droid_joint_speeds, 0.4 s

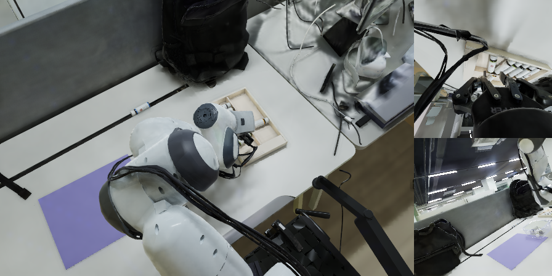R joints 16 48 -42 -127 26 178 42, 482 -380 62, 6 -52 -85, 99 15 -2, 38. Camera 37 102 1117, 41 -30 -86, -59 -81 0

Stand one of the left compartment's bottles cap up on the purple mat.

[-0.02, 0.01, 0.02, 0.01, 0.00, 0.01, 0.00, 0.53]
